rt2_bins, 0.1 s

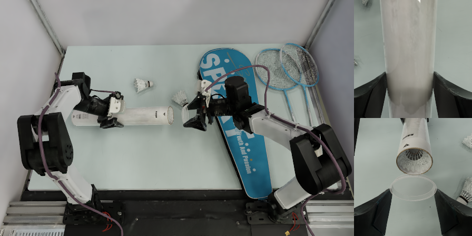R 292 -14 160, 12 96 -27, 99 -13 -2, 64. L 327 226 99, 10 -77 -63, -97 7 -23, 63. Camera -183 3 947, 51 2 -86, 0 -100 -2

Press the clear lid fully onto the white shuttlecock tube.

0 129 133 127 128 128 128 105 128 128 128 128 128 128 113
